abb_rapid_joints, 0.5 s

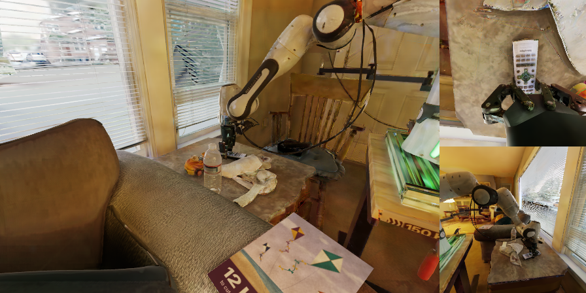R joints -5 74 7 -72 -11 145 3, 695 13 10, -1 1 -100, -8 100 1, 50. Camera 222 794 458, 51 -76 -40, -83 -56 1
MoveAbsJ [-4.7,73.5,6.9,-72.3,-11.4,145.1,2.9], vmax, fine, tool0;
g_MoveTo 50.0;

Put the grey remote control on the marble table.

MoveAbsJ [-4.7,73.9,6.7,-72.3,-11.3,146.1,3.0], vmax, fine, tool0;
g_MoveTo 17.8;
